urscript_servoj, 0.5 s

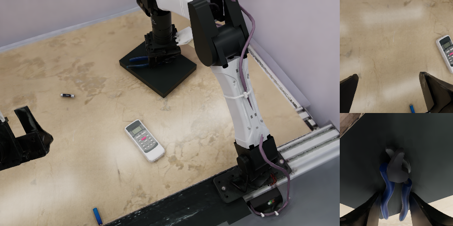R joints 10 134 113 -69 2 111, 457 -221 39, -2 0 -100, -97 25 2, 40. L joints -34 52 45 -33 -8 -22, 231 160 183, 70 -30 -65, -22 -95 20, 95. Camera -133 -23 731, 48 -20 -86, -41 -91 -1
servoj([0.1704, 2.3334, 1.9649, -1.2018, 0.0271, 1.9300]) # right
rq_move(148) # right
servoj([-0.5903, 0.9084, 0.7910, -0.5712, -0.1385, -0.3894]) # left
rq_move(0) # left

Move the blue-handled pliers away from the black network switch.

servoj([0.1430, 2.2100, 1.9134, -1.2746, 0.0322, 1.8089]) # right
rq_move(255) # right
